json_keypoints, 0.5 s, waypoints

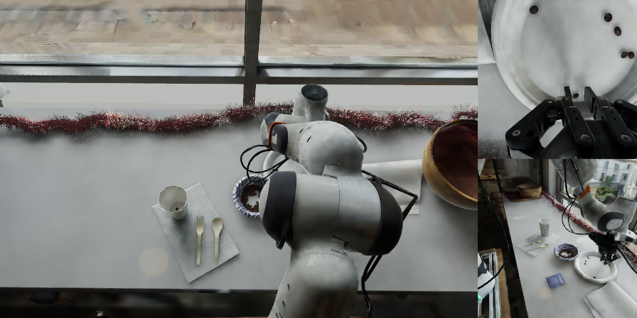R 625 -132 22, 0 -1 -100, 3 100 -1, 26. Camera 82 81 1039, 46 -1 -89, -2 -100 0
{"arm": {"points": [625.3, -131.2, 141.6, 624.2, -155.1, 21.8, 625.4, -108.8, 21.5]}}

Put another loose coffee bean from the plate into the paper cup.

{"arm": {"points": [628.5, -133.9, 135.1, 628.6, -156.4, 15.0, 629.0, -110.4, 15.2]}}
